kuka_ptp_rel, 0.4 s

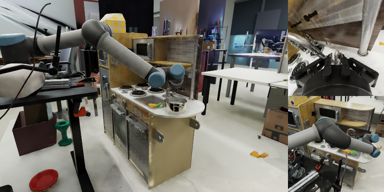R joints -218 -10 44 -127 -33 -61, 882 -248 145, 53 65 -55, 55 -75 -36, 28. Camera 150 -1117 437, 46 84 -30, 87 -48 0

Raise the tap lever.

PTP_REL {A1 -0.25, A2 -0.93, A3 1.72, A4 -0.42, A5 0.09, A6 -5.00}
GRIP(28.0)
